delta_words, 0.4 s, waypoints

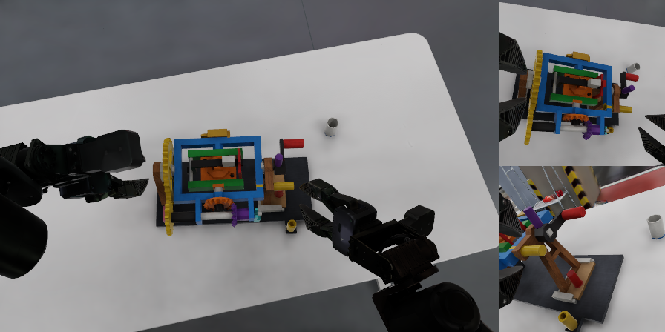R 100 917 296, -54 61 58, 2 69 -72, 35. L -182 798 306, 39 86 31, 18 26 -95, 29. Camera 1099, 0 93 37, 100 0 0

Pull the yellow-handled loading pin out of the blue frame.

R right 0 tipaway 0 open 1 L left 15 up 10 near 10 tipaway 2 ccw 1 open 1
